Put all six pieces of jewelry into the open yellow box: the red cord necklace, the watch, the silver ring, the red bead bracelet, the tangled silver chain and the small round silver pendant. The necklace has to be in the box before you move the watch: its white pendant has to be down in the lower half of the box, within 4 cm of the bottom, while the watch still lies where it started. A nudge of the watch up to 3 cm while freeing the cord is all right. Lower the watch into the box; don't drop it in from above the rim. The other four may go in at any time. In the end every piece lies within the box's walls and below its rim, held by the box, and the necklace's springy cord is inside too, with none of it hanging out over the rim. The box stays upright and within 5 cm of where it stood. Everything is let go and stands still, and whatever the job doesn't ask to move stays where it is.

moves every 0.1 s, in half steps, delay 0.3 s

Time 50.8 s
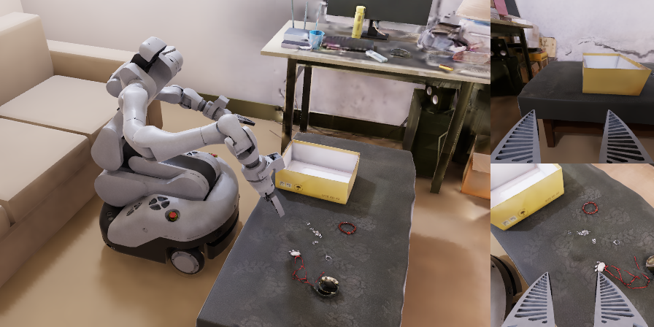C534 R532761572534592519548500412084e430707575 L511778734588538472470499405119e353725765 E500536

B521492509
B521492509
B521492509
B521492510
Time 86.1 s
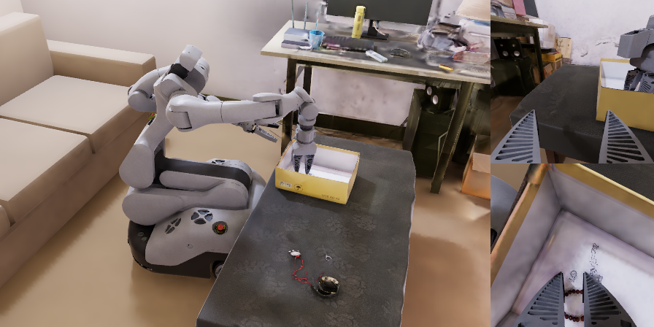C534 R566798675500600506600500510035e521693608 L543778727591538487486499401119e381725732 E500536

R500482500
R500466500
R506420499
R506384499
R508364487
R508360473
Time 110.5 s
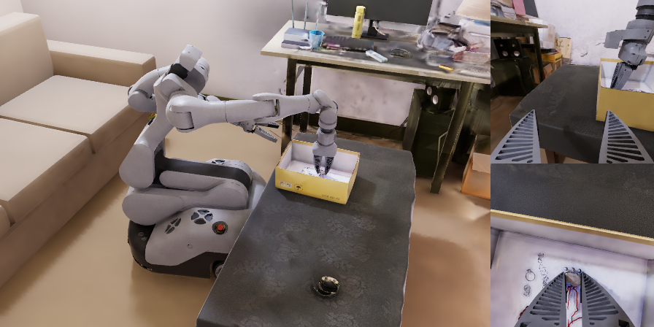C534 R590798677503599516598500480027e521699620 L543778727591538487486499401119e381725732 E500536

hold
hold
hold
hold
hold
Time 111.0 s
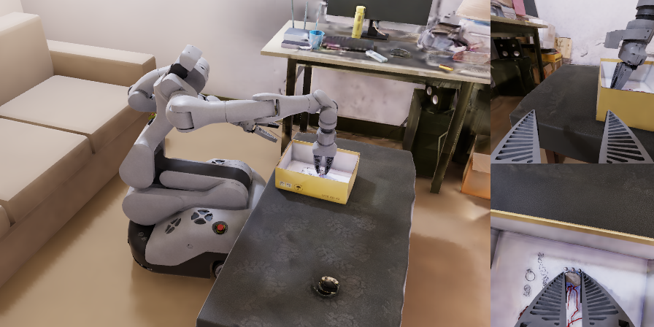C534 R590798677503599516598500480027e521699620 L543778727591538487486499401119e381725732 E500536

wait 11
R500500500500502500540
R500500500500500500540
R498482502500500502540
R498466502502500502540
R502424502504500497540
R498388502506500497531
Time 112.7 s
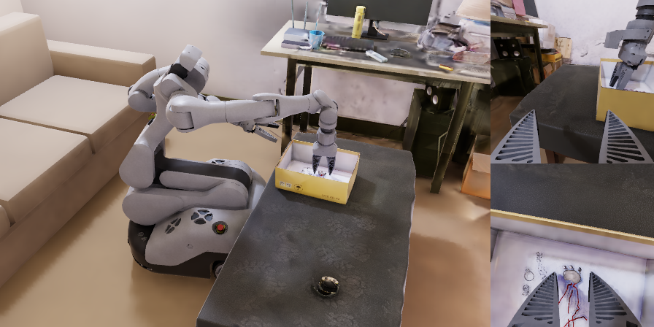C534 R589797677503599516598501480067e521697619 L543778727591538487486499401119e381725732 E500536

R498364488510502499515
R498360474510502499506
R492398426506516499500
R485436391504530499500e477466392
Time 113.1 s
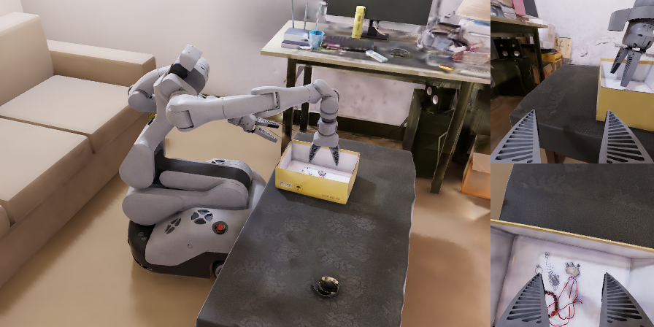C534 R589779676504598519598500480113e521688613 L543778727591538487486499401119e381725732 E500536

R481470363500534500500e469490381
R480492353500534500500
R478498356500532502500
R476496358502532502500
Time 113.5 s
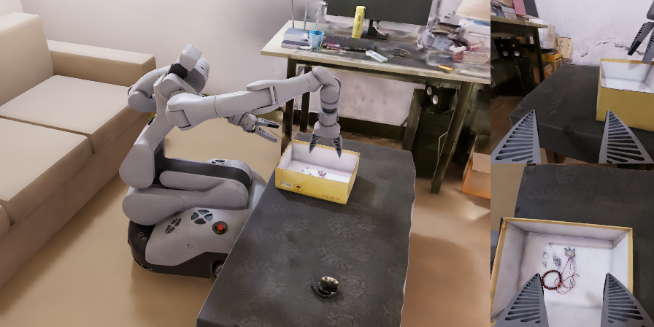C534 R587764657508598520594499466114e517679596 L543778727591538487486499401119e381725732 E500536

R477496360500532500500
R476500358500532502500
R477500360502532502500
R476502358500532502500
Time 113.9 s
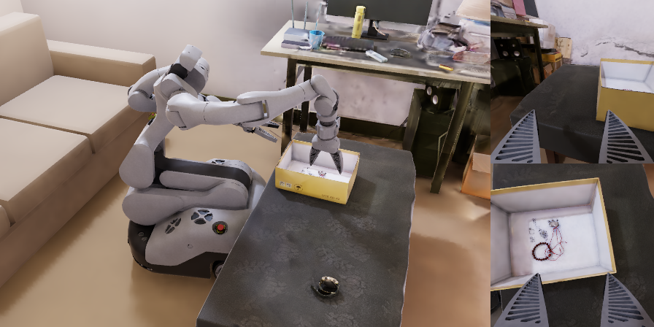C534 R584764628512598518584499446114e508679576 L543778727591538487486499401119e381725732 E500536

R475508360500532502500e437500442
R479510360500534500500e441502450
R481506365502534498500
R479512366502534500500
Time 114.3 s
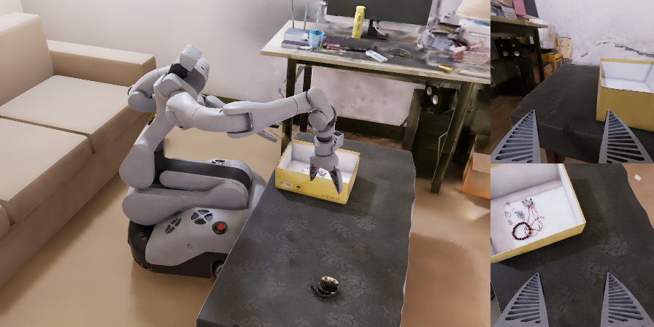C534 R579766599514598514570500429114e497681563 L543778727591538487486499401119e381725732 E500536

R479518360500536500500
R479518360500536500500
R478518356500534500500
R479518360502534502500
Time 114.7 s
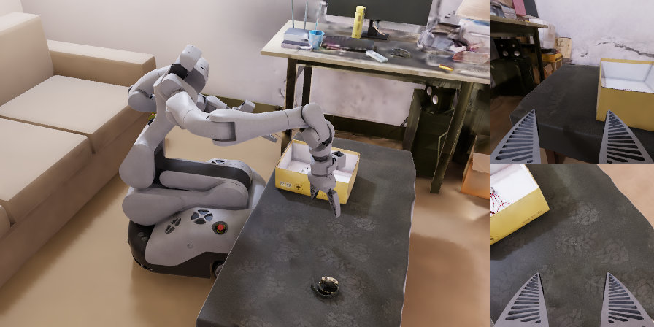C534 R576768573518598511552500415114e487683555 L543778727591538487486499401119e381725732 E500536

R483516363502534500500
R481518363500534500500
R477524366500534502500
R478526368500532502500
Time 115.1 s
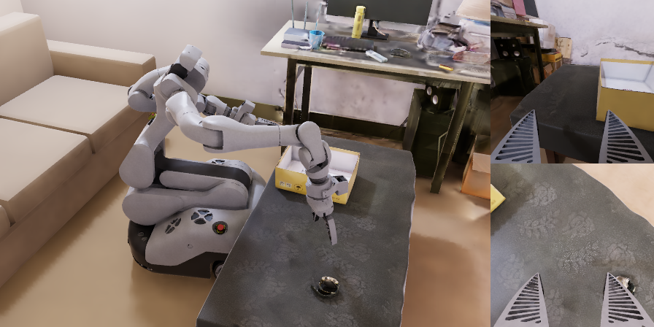C534 R572771543520598506530500405114e482686552 L543778727591538487486499401119e381725732 E500536

R483536395500530502500
R486546425500528502500
R494544469500518502500
R497540492500512500500
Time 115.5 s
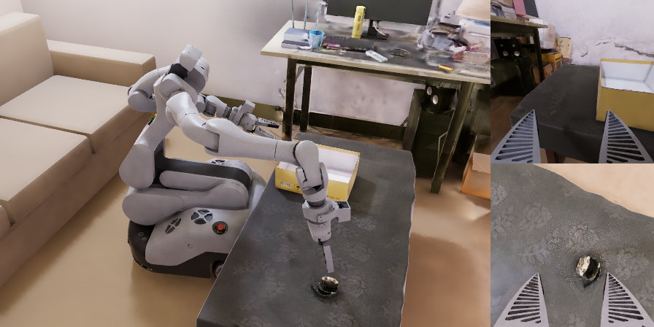C534 R568775517521598501507500400114e483690553 L543778727591538487486499401119e381725732 E500536

R501524506502506500500
R495514507
R499506508
R499506506
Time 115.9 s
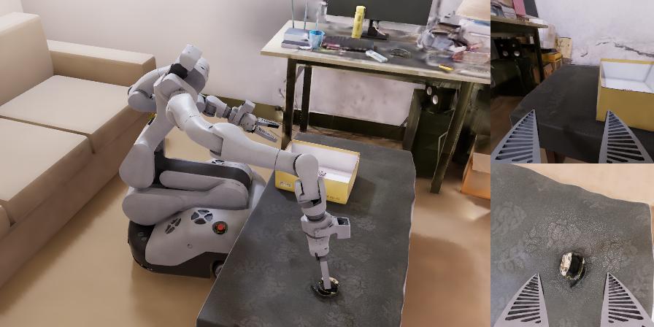C534 R568782512521598498497499400114e485693554 L543778727591538487486499401119e381725732 E500536

R499506506
R501504506
R501500506
hold
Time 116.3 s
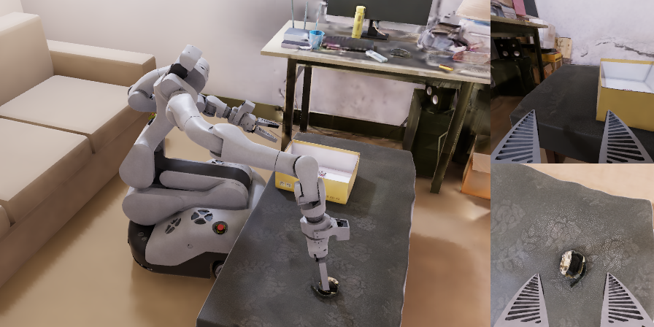C534 R568782512520598499497499400114e485694554 L543778727591538487486499401119e381725732 E500536

hold
hold
hold
R506512497
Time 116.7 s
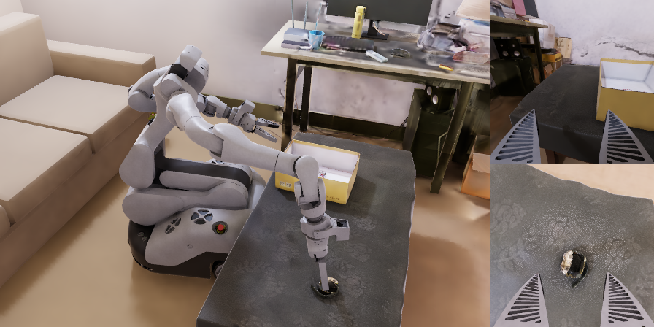C534 R568782513520598499497500400114e486694554 L543778727591538487486499401119e381725732 E500536

R509522495
R513542494
R516554496
R512560498
R510558499
R506544499
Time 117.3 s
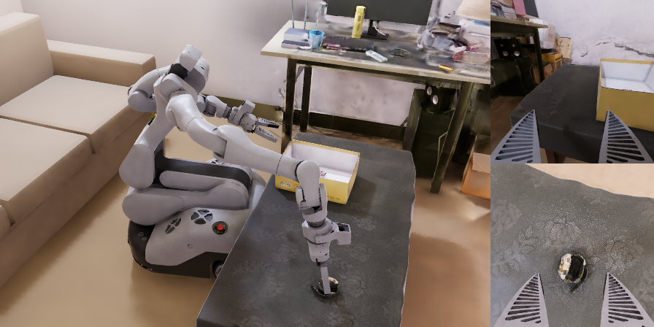C534 R570789511521598499496500400114e489698556 L543778727591538487486499401119e381725732 E500536

R504532501
R504518501
R502508502
hold
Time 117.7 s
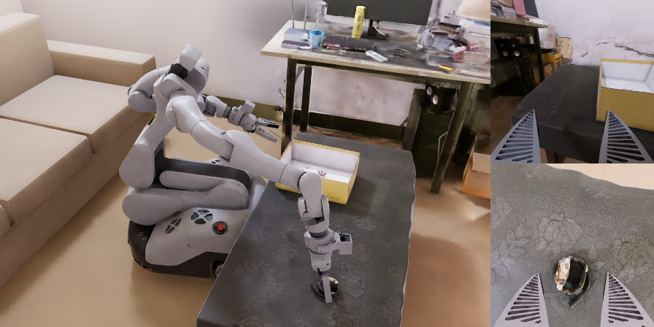C534 R571797511520598499496500400114e492703559 L543778727591538487486499401119e381725732 E500536

hold
hold
hold
R500502500500500500460
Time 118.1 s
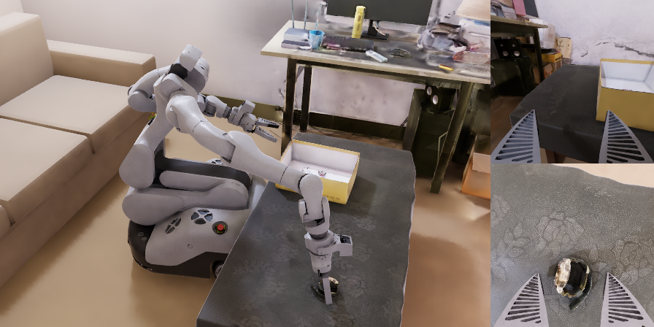C534 R572798511520598499497500400114e493704560 L543778727591538487486499401119e381725732 E500536

R500502500500500500460
R500502498500500500460
R500502498500500500460
R500500500500500500460
R500500498500500500460
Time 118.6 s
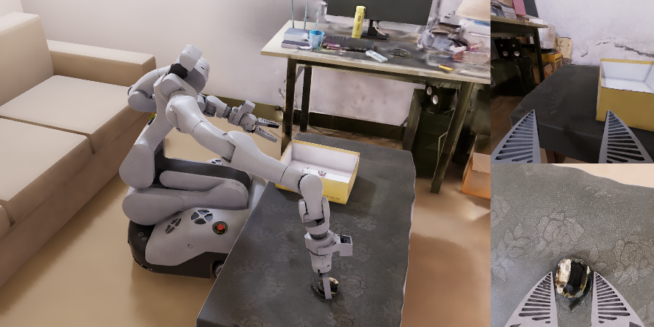C534 R572798511520598499497500400064e493704560 L543778727591538487486499401119e381725732 E500536

R500500498500500500460
R500500498500500500460
hold
hold
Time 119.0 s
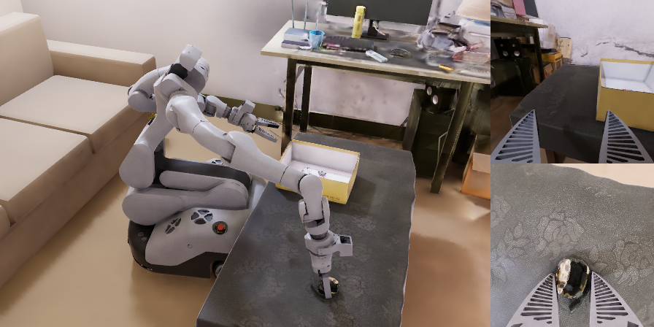C534 R572798511521598500497500400062e493704560 L543778727591538487486499401119e381725732 E500536

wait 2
R498484500498494500490
R498468502498490500490
R507442535500482500490
R514428571500476502490
R522428602500474500490
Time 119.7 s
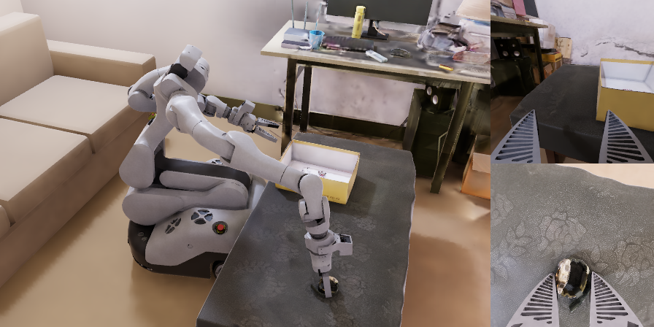C534 R572796512520598500501500400062e491701558 L543778727591538487486499401119e381725732 E500536

R522436616498474500490
R522442628500472500490
R524440632500472500490
R524440630500474502490
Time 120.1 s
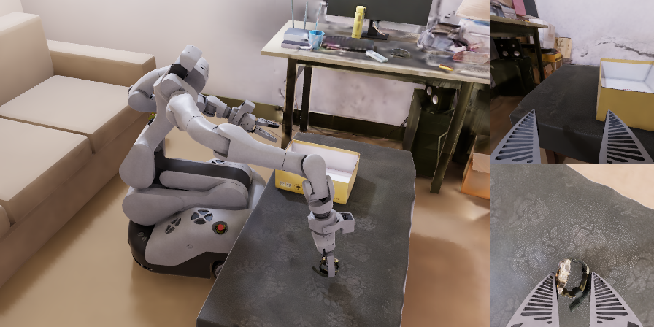C534 R574785530518598502519499402062e488693556 L543778727591538487486499401119e381725732 E500536

R524442632500474502490
R525442634500472502490
R523444634500472502490
R523444636500472500490
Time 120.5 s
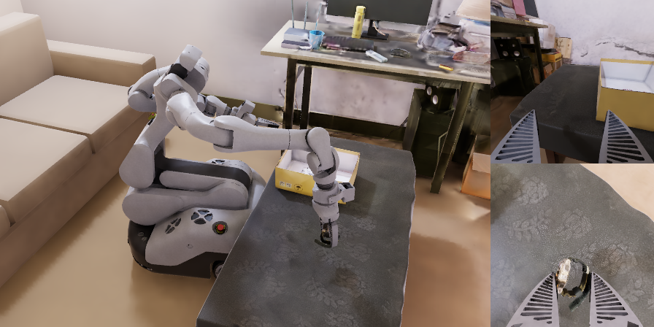C534 R578775556515599506537500407062e490686557 L543778727591538487486499401119e381725732 E500536

R521446634500472500490
R519458635498472502490
R521466638498472502490
R522478642500474500490
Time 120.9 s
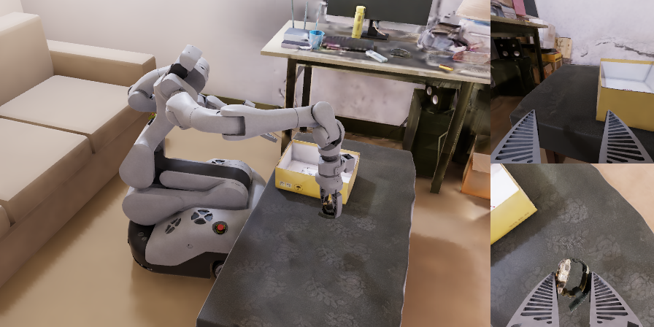C534 R582765582513599508554500416062e498680565 L543778727591538487486499401119e381725732 E500536

R522486642502474500490
R515500639500474502490e542482571
R518502641500474500490e541482579
R523496636500474498490
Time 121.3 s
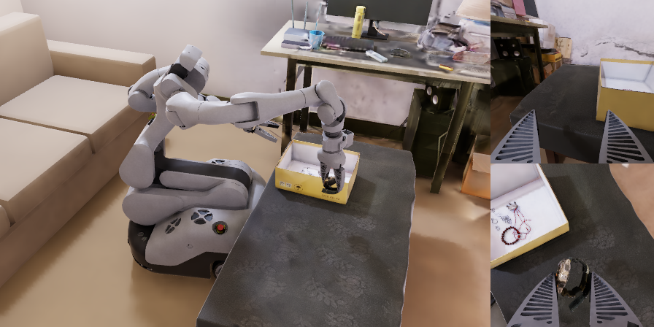C534 R587760609511599510569500427062e507676577 L543778727591538487486499401119e381725732 E500536

R523494640500474498490
R521514634500472498490
R518528633500470500490
R511562595500482500490
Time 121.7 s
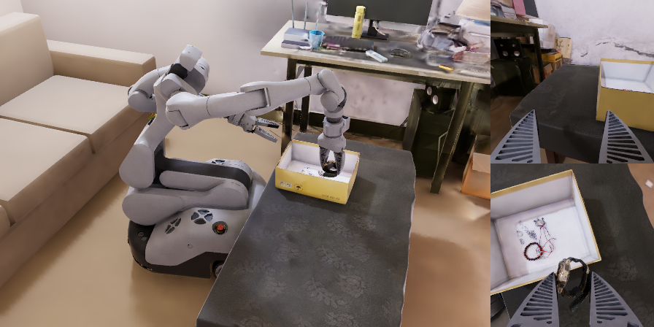C534 R590760636509599512580500440062e515675592 L543778727591538487486499401119e381725732 E500536

R506592560498494500490
R496610529
R492614515
R493602505
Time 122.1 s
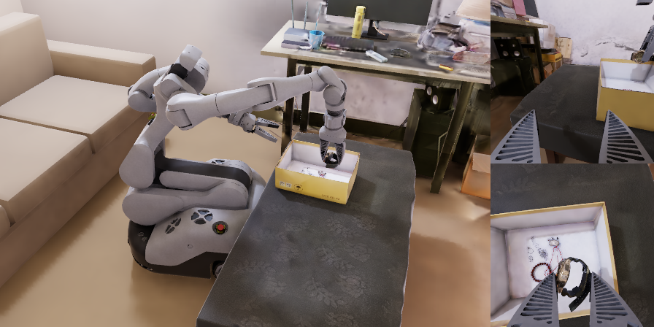C534 R594771655509599513587499451062e520681606 L543778728591538487486499401119e381725732 E500536

R493592505
R495564505
R495540505
R497516506
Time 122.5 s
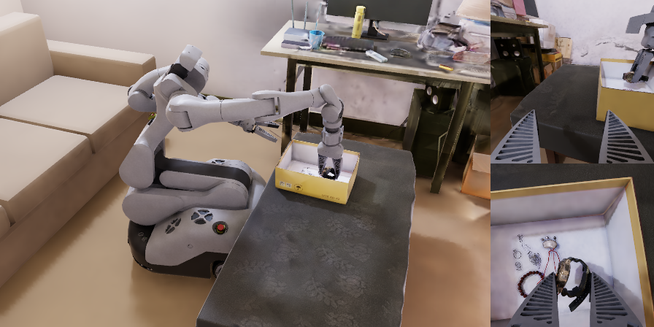C534 R594791656508599512588499452062e521692608 L543778728591538487486499401119e381725732 E500536

R499506504
R499500504
R501500504
R499500504
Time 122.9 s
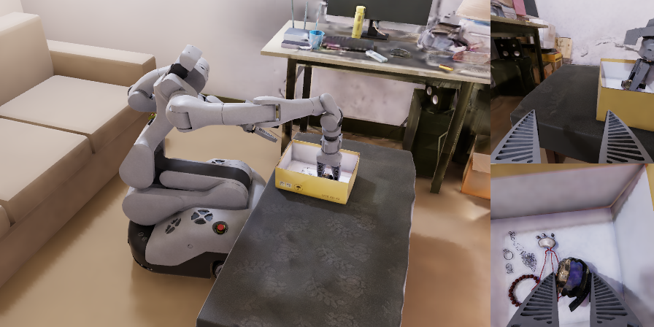C534 R593796656507599513588500452062e521697608 L543778728591538487486499401119e381725732 E500536

R499500504
R499500504
hold
hold
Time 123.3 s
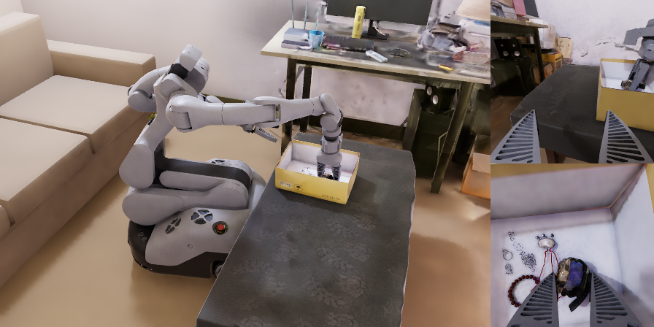C534 R594796657507599513587500452062e521697608 L543778728591538487486499401119e381725732 E500536

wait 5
R500500500500500500533
R500500500500500500533
R500500500500500500529
R500500500500500500506
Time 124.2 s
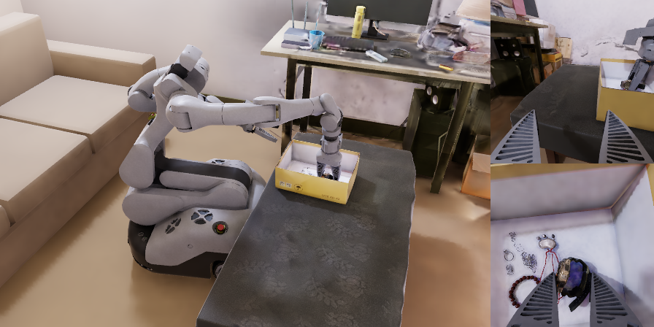C534 R593796657507599513587500452064e521697608 L543778728591538487486499401119e381725732 E500536

hold
hold
hold
R500482500502500500500
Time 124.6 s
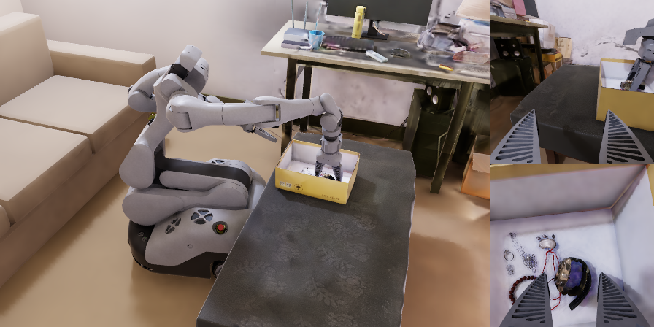C534 R593796657507599513587500452093e521697608 L543778728591538487486499401119e381725732 E500536

R500464500
R504416497503500495500
R503380495505500495500
R500360482507500493500
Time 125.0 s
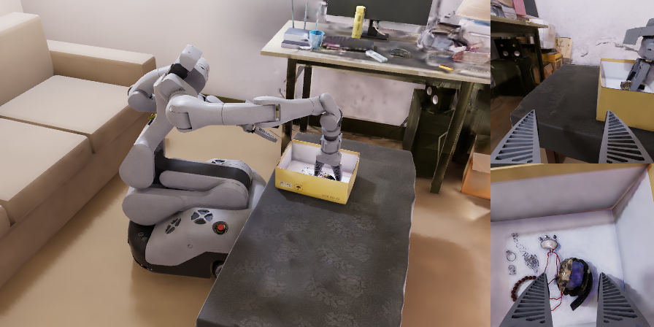C534 R593794658507599514588501452093e521694606 L543778728591538487486499401119e381725732 E500536

R491354475509500493500
R460384443503502495500
R432416416
R430450413496502499500
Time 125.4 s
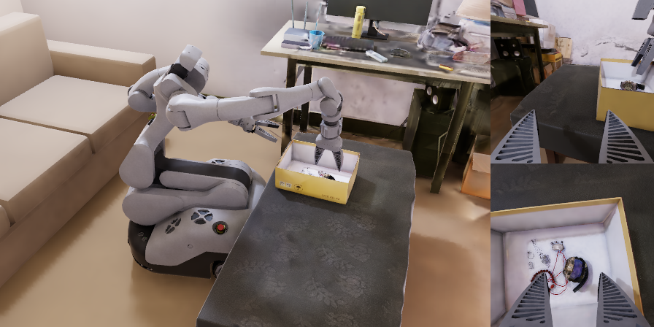C534 R591770657509598520588501453093e518682597 L543778728591538487486499401119e381725732 E500536

R439468422e447456424
R456482447498500500500e459460453
R479482465
R492488487
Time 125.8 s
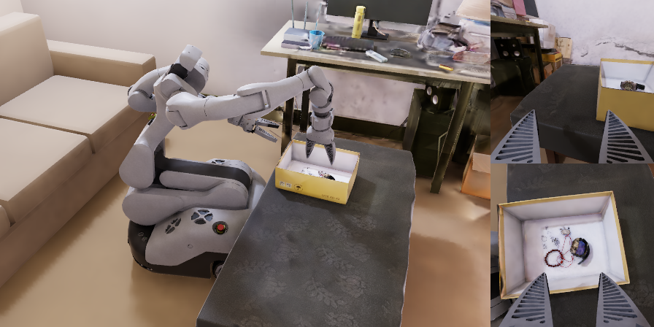C534 R576760643509598519588501452093e510673582 L543778728591538487486499401119e381725732 E500536

R499496492
R501500494
R501500494
R501498496
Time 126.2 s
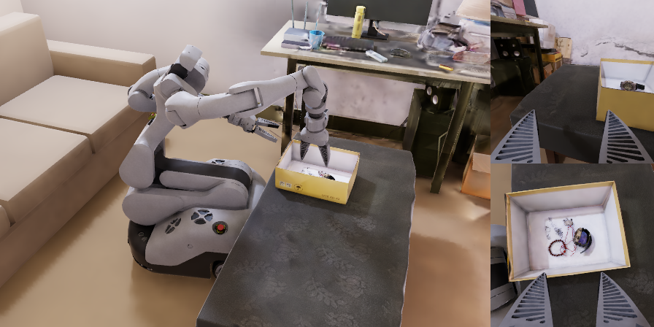C534 R573758639509598519588501452093e506669577 L543778727591538487486499401119e381725732 E500536

R501498496
hold
hold
hold
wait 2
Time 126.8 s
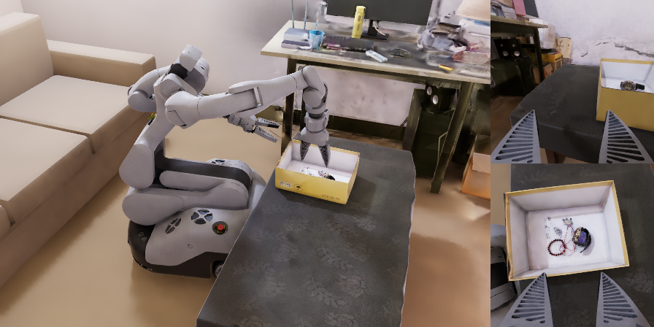C534 R573757638510598518588500452093e506669577 L543778727591538487486499401119e381725732 E500536

hold
hold
hold
hold
